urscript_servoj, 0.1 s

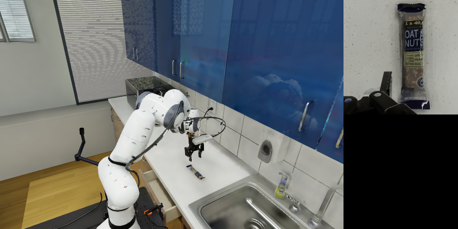R joints 7 29 23 -109 -27 127 -51, 545 245 123, -1 -22 -98, -100 -7 2, 75. Camera -70 -620 941, 41 81 -42, 89 -45 0
servoj([0.1145, 0.5144, 0.3990, -1.9067, -0.4798, 2.2249, -0.8840])
rq_move(34)

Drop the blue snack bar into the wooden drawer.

servoj([0.1498, 0.6220, 0.3455, -1.8915, -0.5543, 2.3336, -0.8252])
rq_move(56)
